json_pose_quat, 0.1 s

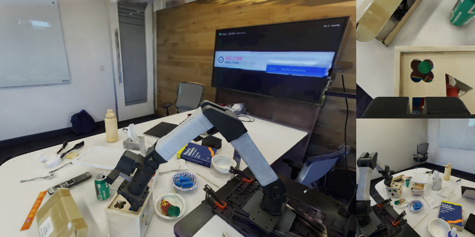R 351 324 135, 38 25 -89, 55 -83 1, 0. Camera -91 567 678, 66 -67 -34, -70 -71 4
{"arm": {"position": [0.351, 0.324, 0.135], "rotation": [0.065, -0.931, -0.281, -0.225], "gripper": 0.000}}

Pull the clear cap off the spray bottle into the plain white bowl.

{"arm": {"position": [0.358, 0.303, 0.188], "rotation": [0.067, -0.932, -0.252, -0.253]}}
